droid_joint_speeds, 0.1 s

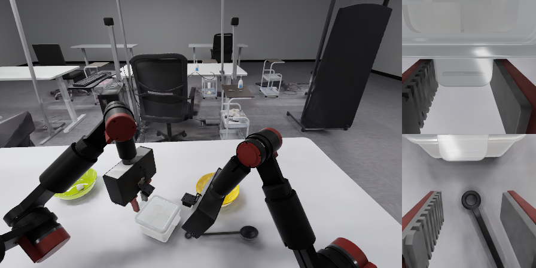R joints 156 -112 -109 -75 28 118 -19, 431 30 75, 17 40 -90, 92 -40 0, 36. L joints -147 -96 135 -88 -46 127 48, 490 185 75, -1 -2 -100, -92 38 0, 32. Torso joints 397. Base. Camera 100 2 541, 86 0 -50, 0 -100 0

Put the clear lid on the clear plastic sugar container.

[0.00, 0.00, 0.00, 0.00, 0.00, 0.00, 0.00, 0.48, 0.02, -0.10, -0.09, 0.09, 0.14, 0.04, 0.09, 1.00, 0.000, 0.000, 0.000, 0.00]
